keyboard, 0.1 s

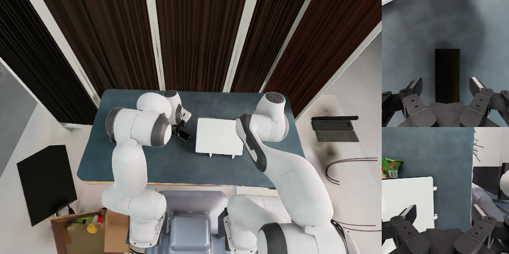R 311 899 472, -1 100 -2, -7 -2 -100, 85. L -44 1140 672, 15 98 -10, -51 -1 -86, 74. Camera 1205, 1 85 52, 100 -2 0

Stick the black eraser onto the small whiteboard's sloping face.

L> f7
